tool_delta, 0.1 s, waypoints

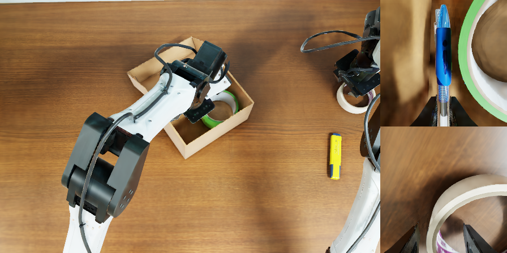R 413 897 458, 4 99 10, 54 6 -84, 38. L 10 871 395, 0 96 29, 61 23 -76, 11. Camera 916, 1 93 36, 100 -1 0

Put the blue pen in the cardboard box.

R502495497500500500502 L498498500500498499489
